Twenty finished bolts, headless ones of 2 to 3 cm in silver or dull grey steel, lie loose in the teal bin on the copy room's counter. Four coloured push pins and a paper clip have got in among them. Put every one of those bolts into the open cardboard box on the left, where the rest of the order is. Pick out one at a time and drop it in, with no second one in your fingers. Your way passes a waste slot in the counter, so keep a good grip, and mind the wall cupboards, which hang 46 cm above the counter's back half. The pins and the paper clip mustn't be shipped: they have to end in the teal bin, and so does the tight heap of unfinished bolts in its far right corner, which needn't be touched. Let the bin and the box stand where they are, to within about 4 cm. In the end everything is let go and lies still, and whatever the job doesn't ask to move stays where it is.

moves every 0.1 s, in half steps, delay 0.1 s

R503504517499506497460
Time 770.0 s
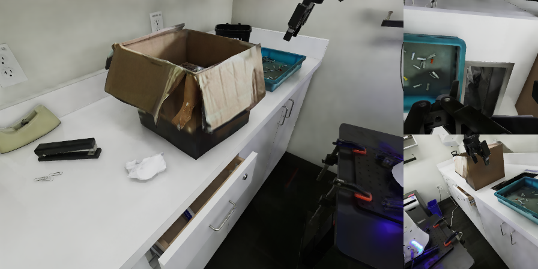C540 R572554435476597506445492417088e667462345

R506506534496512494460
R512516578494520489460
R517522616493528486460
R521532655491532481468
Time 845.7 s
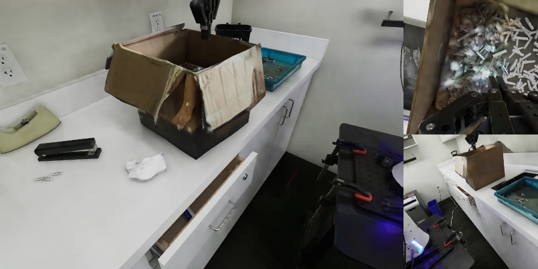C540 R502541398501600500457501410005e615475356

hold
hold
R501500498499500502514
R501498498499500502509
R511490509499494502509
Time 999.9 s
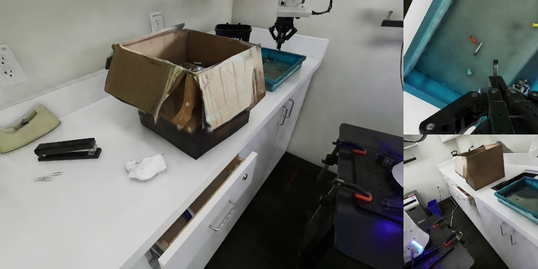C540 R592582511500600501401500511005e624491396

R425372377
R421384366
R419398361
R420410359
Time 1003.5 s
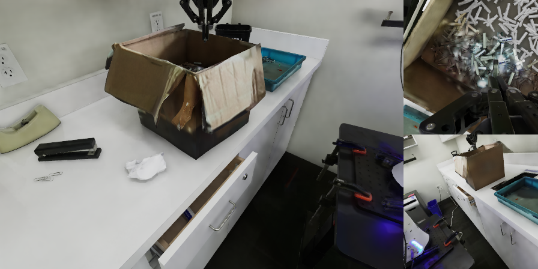C540 R501541399500600501401500511005e613476355

R503502497
R503502497
R503502497
R503502497
R503502497
R503502497
R503502497
R502502496
R502500496
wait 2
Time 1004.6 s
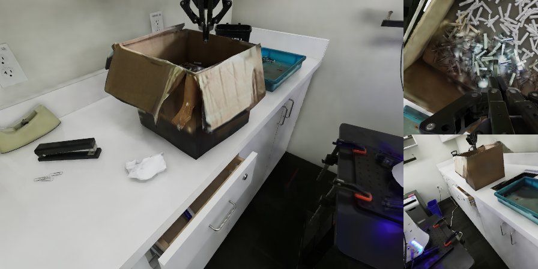C540 R502542399501600500401501511005e613476355

hold
R501498498499500502517
R501496498499500502517
R511490509499502502516
R520482523500504500507
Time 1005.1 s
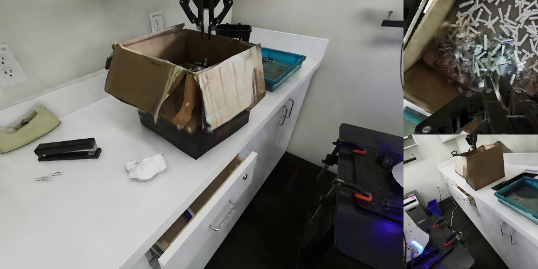C540 R502542398500600500401501512019e614475355

R546472552500506500500
R569464574500508500500
R596466602500510500500
R616472617498508499500
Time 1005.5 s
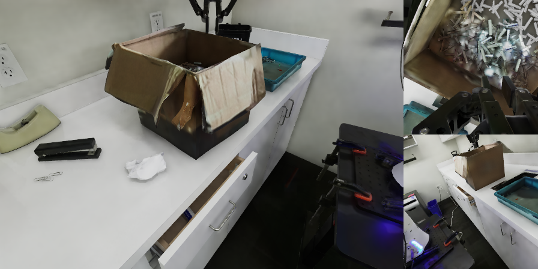C540 R507538406499600500401499517022e617473356

R627486627499508497500
R628498628499508497500
R626514624499508497500
R621524624501508498500
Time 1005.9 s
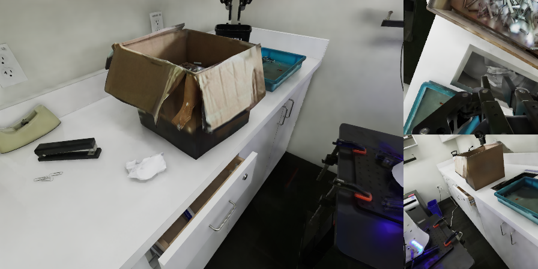C540 R526535427500600499403500524022e625470359

R614534625502508501500
R611540626502508501500
R607548626502510501500
R603554625502510501500
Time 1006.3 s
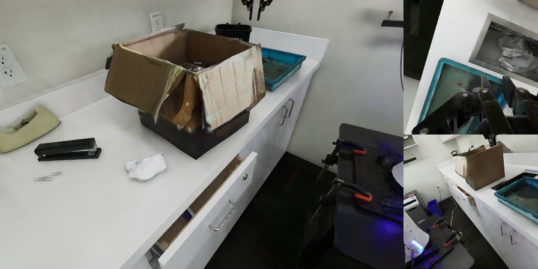C540 R545540447501600499405501532022e630469363

R599562625504510502500
R593568627504510502500
R590578630504510502500
R586586632503508499500
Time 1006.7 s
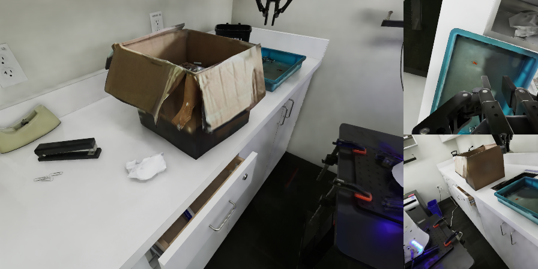C540 R564548464500600499408500540022e632469367

R584596633503508499500
R581602634503508497500
R576610632503506497500
R573614633503506497500
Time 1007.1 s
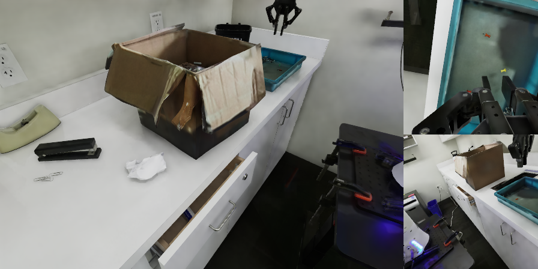C540 R579562481499600498412500547022e630473375

R566622629503504497500
R562630628503504497500
R548634615504502495500
R538636604504500495500
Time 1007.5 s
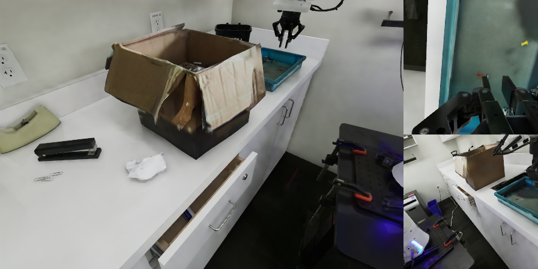C540 R593580496498600498415499553022e627481385

R520624582504496495500
R505612566503494497500
R491584549503492499500
R484562539503492499500
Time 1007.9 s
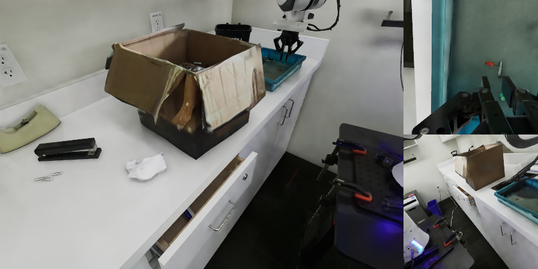C540 R600598504500600499417501556022e623490394

R483536532503492499500
R482520529502492501500
R481510527502492501500
R484508526502492501500
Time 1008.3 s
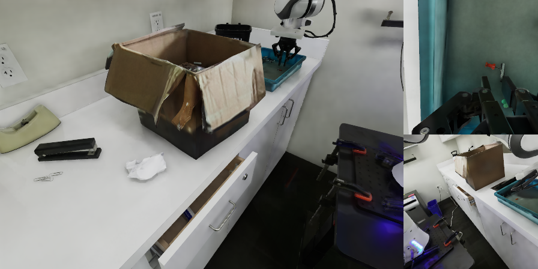C540 R600603506500600499417501556022e622493397

R485508522502492501500
R486510520502492501500
R487510518502492501500
R491508516
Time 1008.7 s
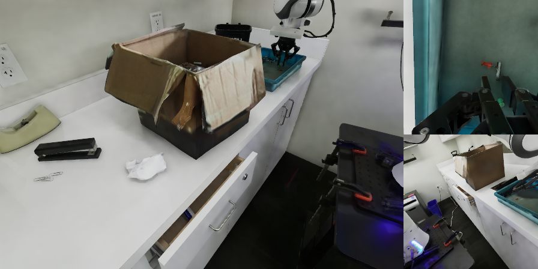C540 R599603507500600499416500554022e622494397

R495502511
R497498505
R499496502
R499496497
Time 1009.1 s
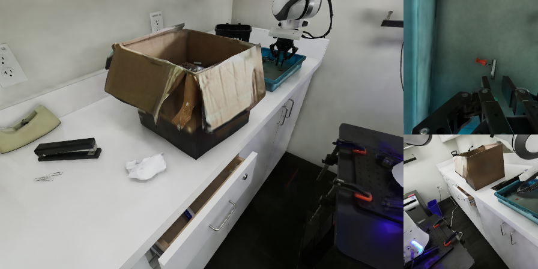C540 R598605509500600500415500552022e621496399

R500498496
R500498496
R501498494
R501498494
R501498494
R501498494
R501498494
R500510496
R500520496
R499524497
R502526501
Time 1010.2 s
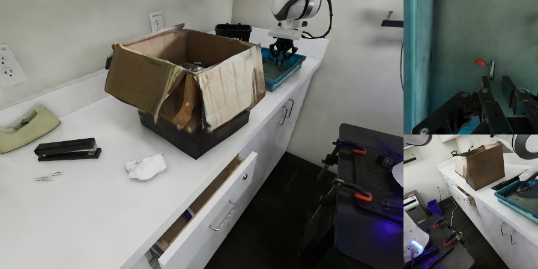C540 R597605509499600500415500552022e621496399

R502524505
R502520505
R501518507
R501518507
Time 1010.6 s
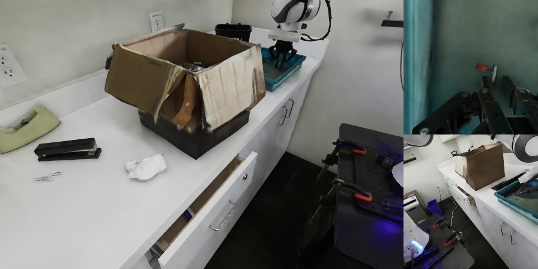C540 R597607508500600499415500553022e621497399

R501518507503500499478
R503518508503500499478
R503514508503500499481
R504512506501500498491
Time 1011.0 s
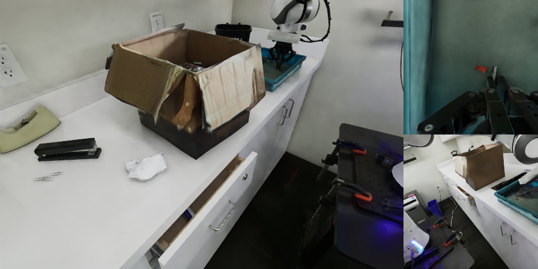C540 R597608508500600499415500553007e621497400

R504512506501500498495
R504512506501500498495
R504496506501500498495
R503478503
R494438493
R484396482
R467354456
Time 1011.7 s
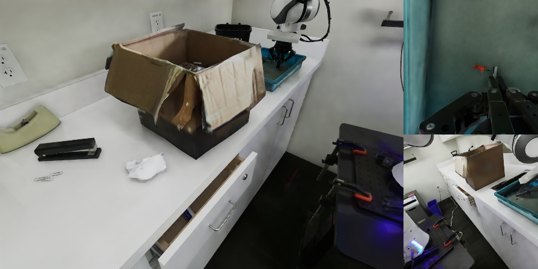C540 R596607509499600500415499552005e621496399

R455326431
R441322404
R436332387497504497495
R433350372497506497495
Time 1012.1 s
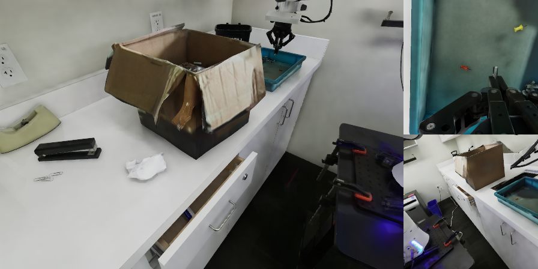C540 R587585503498600501414498551005e622488391

R435364364498506495495
R435378360498506495495
R433384359498506495495
R432394356498506495495
